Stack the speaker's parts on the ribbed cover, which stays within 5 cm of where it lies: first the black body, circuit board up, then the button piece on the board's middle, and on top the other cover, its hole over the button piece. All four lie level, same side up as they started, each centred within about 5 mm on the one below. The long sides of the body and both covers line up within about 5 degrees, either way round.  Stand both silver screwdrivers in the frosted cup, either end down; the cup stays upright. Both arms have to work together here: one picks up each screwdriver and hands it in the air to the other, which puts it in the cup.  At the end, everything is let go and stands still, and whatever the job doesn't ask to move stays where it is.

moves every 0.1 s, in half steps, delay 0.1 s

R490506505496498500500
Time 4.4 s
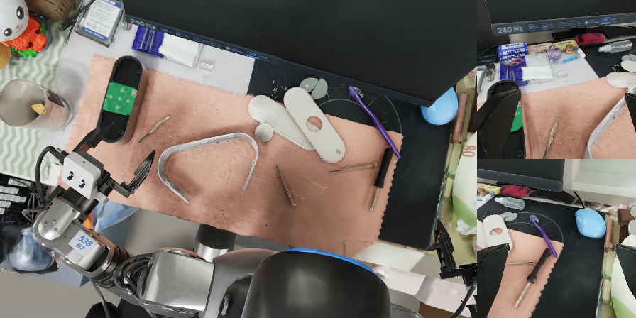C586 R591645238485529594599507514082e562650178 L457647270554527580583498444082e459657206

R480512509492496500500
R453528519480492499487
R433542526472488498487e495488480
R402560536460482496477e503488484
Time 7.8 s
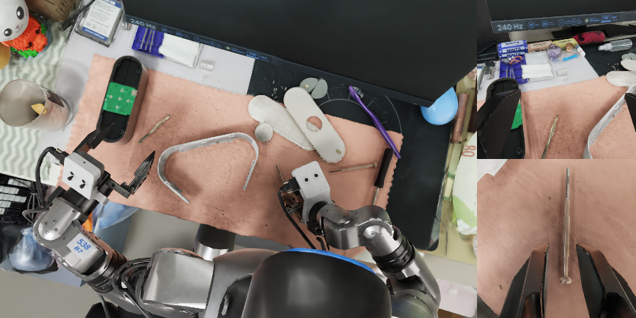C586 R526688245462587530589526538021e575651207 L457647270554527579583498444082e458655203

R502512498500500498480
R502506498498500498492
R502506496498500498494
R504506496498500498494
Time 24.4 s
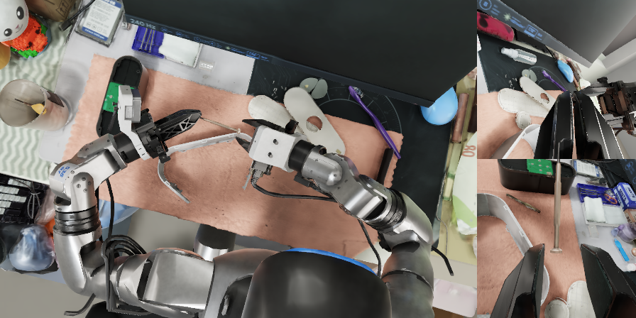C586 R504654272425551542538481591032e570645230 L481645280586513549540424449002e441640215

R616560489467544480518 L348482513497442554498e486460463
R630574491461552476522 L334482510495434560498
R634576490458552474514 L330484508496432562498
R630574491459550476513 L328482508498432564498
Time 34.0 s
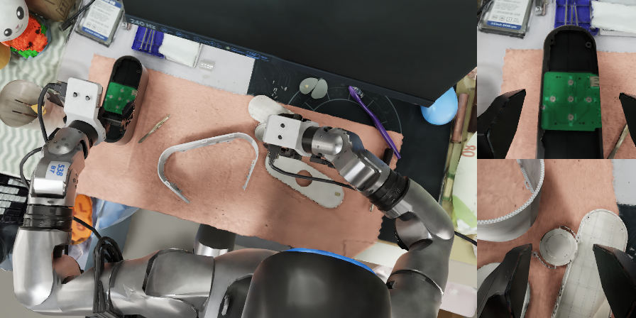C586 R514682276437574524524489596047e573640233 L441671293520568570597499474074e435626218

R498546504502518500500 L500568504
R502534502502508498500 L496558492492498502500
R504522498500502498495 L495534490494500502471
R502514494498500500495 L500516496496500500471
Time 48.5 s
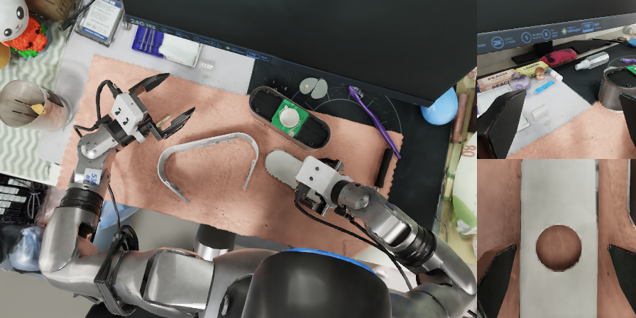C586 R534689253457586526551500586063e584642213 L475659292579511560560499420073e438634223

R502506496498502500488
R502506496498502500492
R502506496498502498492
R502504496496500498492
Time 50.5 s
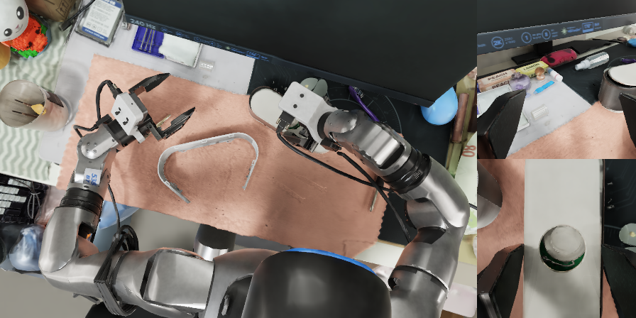C586 R526673281459588524553502585059e573628242 L475659292579511560560499420073e438634223

R494494508
R494492506
R496492504
R496492506
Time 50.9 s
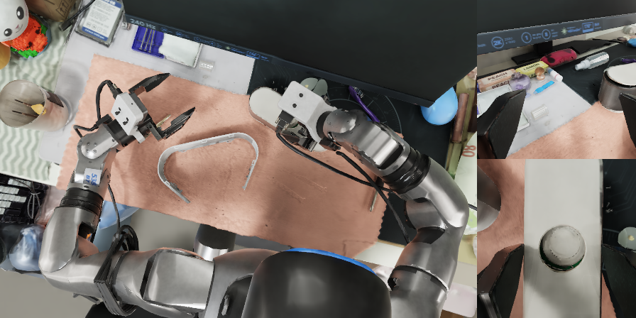C586 R525673281458587525553501585059e573629242 L475659292579511560560499420073e438634223

R496492504
R496494504
R498494504
R498494504
R498494504
R498496504
R498496502
R500498502
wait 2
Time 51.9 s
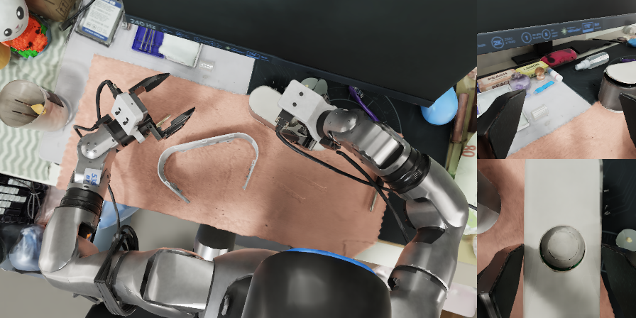C586 R525672282458587526553501585059e573629242 L475659292579511560560499420073e438634223

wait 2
R500506502
R498510502500498498490
R498510502
R496506500
R498504500
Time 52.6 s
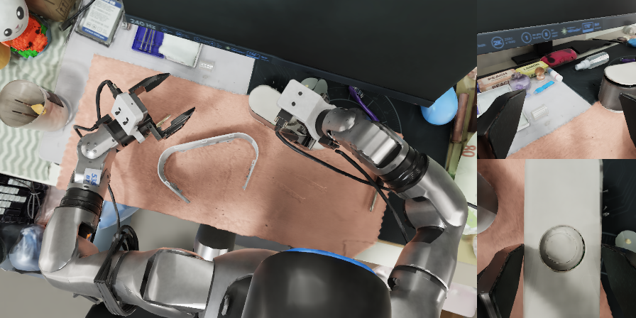C586 R525673282458587526553500585059e572629242 L475659292579511560560499420073e438634223

hold
hold
hold
R500502498500500500515
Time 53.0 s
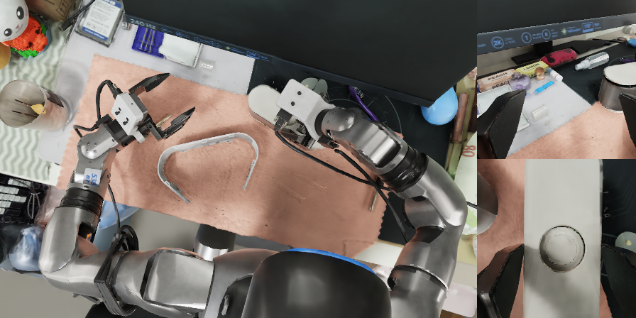C586 R525673282458587526553500585059e572629242 L475659292579511560560499420073e438634223

R500502498500500500515
R500502498500500500511
hold
hold
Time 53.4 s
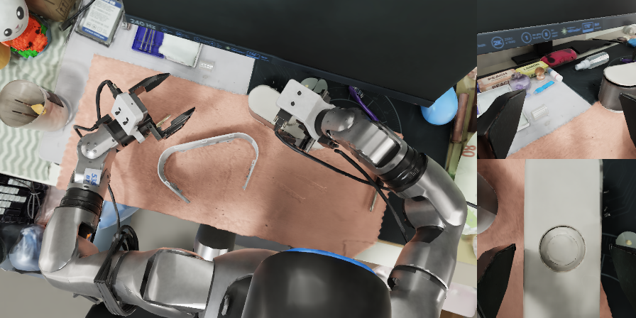C586 R525673282458587526553500585073e572629242 L475659292579511560560499420073e438634223

hold
hold
R500488500
R500476500
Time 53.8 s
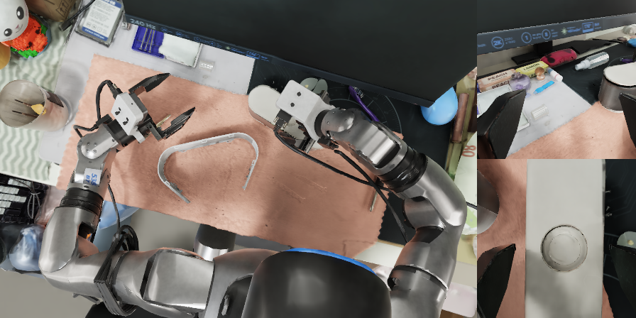C586 R524673282458587525552500585073e573629241 L475659292579511560560499420073e438634223

R520460493504506508500
R537446486513512515500
R574452468526524531500
R596458454538530542500
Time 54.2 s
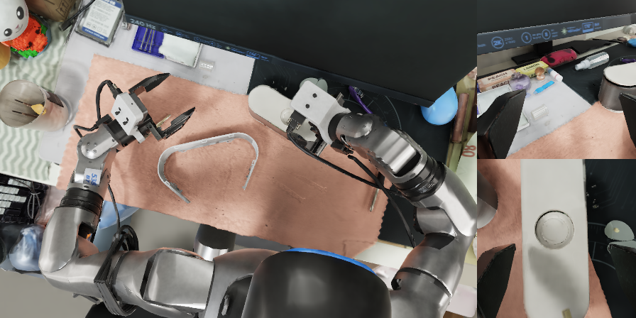C586 R531668280456584532558500581073e578629235 L475659292579511560560499420073e438634223

R602456456547532545500
R586440469555526545500
R573442484550522537500
R566444492546520529500
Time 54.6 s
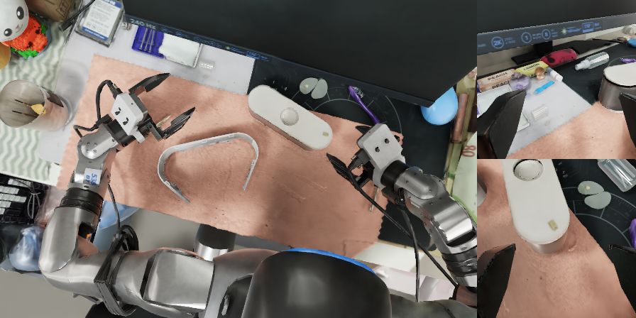C586 R552666269447560560576503564073e591630204 L475659292579511560560499420073e438634223

R546456501533512520500
R538472500521510511500
R520482503512504505500
R510494499
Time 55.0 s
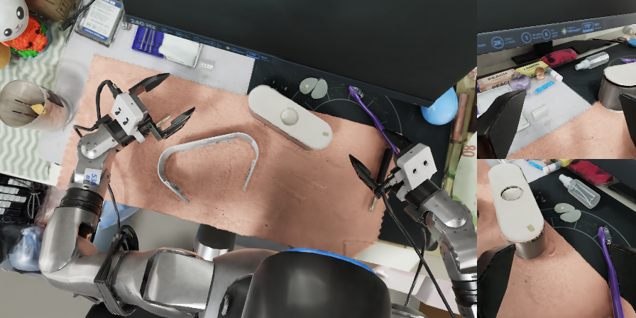C586 R558660269446546571580501560073e591629193 L475659292579511560560499420073e438634223

R506498500
R504504498
R504504498
R502504498
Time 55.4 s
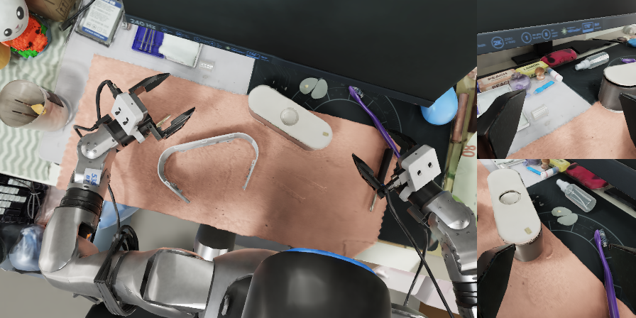C586 R559659269446544572580501559073e591629192 L475659292579511560560499420073e438634223

R502504498
hold
hold
hold
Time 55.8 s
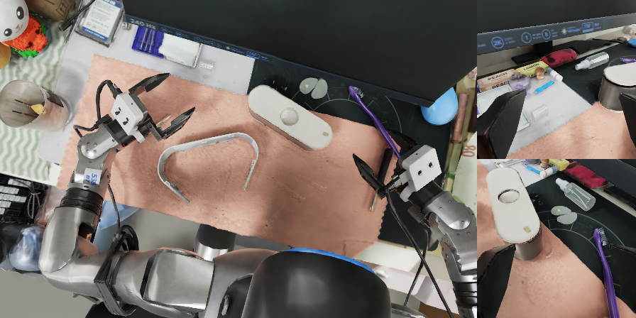C586 R559659269446544572581501559073e591629192 L475659292579511560560499420073e438634223

hold
hold
hold
hold
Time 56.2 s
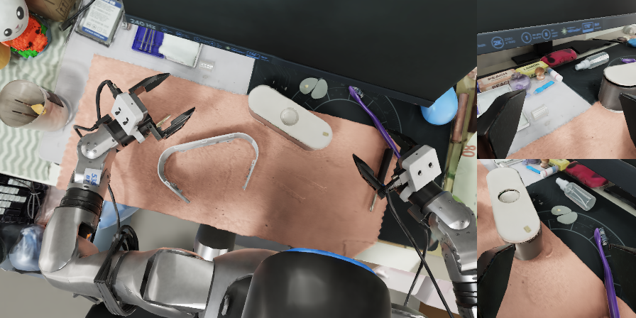C586 R559659269446544572581501559073e591629192 L475659292579511560560499420073e438634223

hold
hold
hold
hold
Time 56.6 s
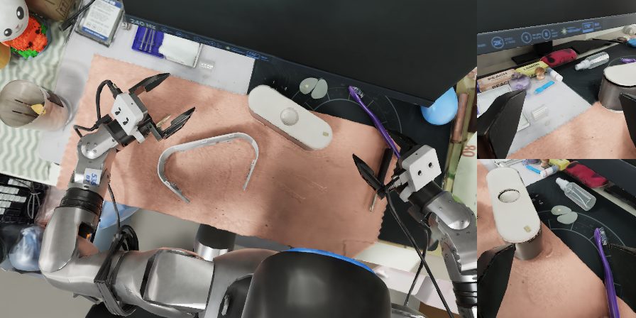C586 R559659269446544572581501559073e591629192 L475659292579511560560499420073e438634223

hold
hold
hold
hold
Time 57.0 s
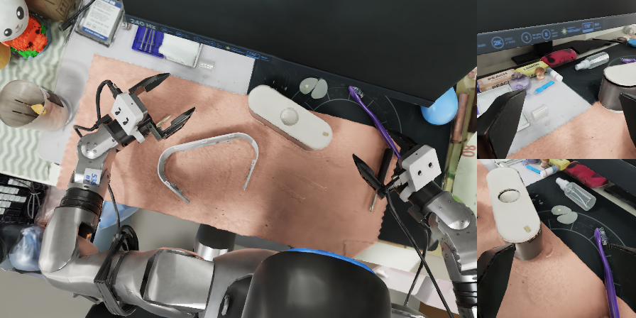C586 R559659269446544572581501559073e591629192 L475659292579511560560499420073e438634223

done
